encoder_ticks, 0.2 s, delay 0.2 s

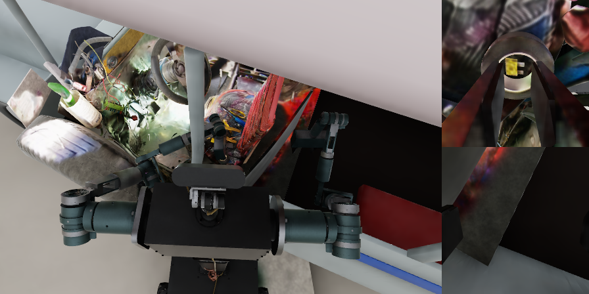R joints -70 74 100 -112 18 133 -5, 433 -406 137, 3 2 -100, 4 -100 -2, 80. L joints -127 -109 151 -68 -32 95 23, 433 -28 60, -9 -15 -98, -100 -1 9, 17. Camera -170 -35 1263, 47 2 -88, 5 -100 1
1257,2890,3182,768,2248,3561,1994,80,605,809,3771,1271,1679,3132,2304,17

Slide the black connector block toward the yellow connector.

1257,2890,3182,768,2248,3561,1994,80,597,812,3762,1250,1674,3151,2292,18
